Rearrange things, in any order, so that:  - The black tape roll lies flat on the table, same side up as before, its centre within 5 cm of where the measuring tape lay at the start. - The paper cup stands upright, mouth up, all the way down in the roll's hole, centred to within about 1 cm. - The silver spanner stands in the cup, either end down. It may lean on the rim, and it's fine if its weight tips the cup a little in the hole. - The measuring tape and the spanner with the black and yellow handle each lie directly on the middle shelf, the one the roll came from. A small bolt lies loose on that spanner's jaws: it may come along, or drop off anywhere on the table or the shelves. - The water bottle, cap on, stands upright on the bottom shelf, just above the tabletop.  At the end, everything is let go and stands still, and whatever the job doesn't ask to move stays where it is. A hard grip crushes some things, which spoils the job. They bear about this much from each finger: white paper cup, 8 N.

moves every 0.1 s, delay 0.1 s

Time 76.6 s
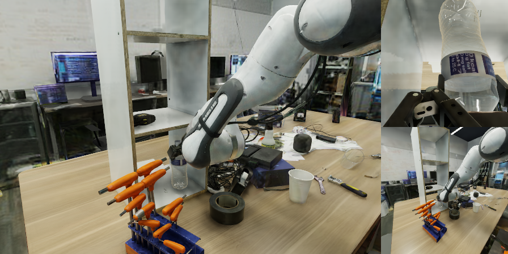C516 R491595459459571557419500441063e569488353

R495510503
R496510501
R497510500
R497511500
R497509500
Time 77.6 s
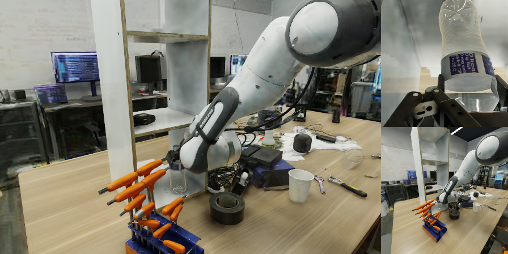C516 R489599460459572556420501440063e568492355

hold
hold
hold
hold
hold
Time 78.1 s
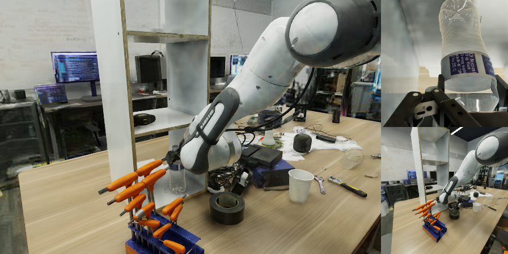C516 R489600460459572556420501440063e568492355

hold
hold
hold
hold
R499501499499500500525
R499501499499500500525
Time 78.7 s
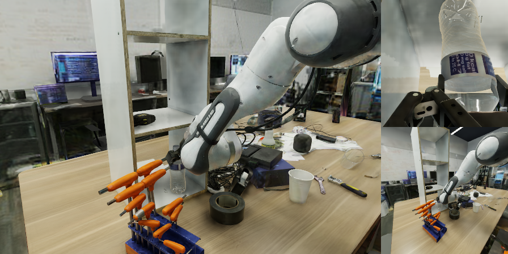C516 R490600460459572556420500440063e568492355

R499501499499500500525
R499500499500500500518
R499499500500500500509
hold
hold
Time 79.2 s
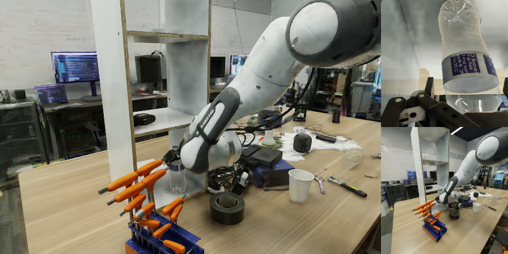C516 R489600460459573555420500440088e568491355

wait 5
R506497492
R511495485
R518492476
R524487467499500499500
R531484463499501499500
R536482461498502499500
R544484463497505498500
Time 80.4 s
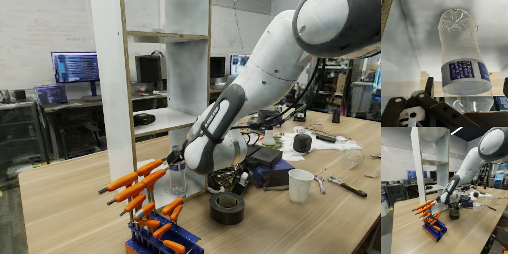C516 R493599455460574554420500440088e570487353

R551487466496508498500
R556491470495511497500
R558493472495512497500
R557495473495513497500
R556497474495514497500
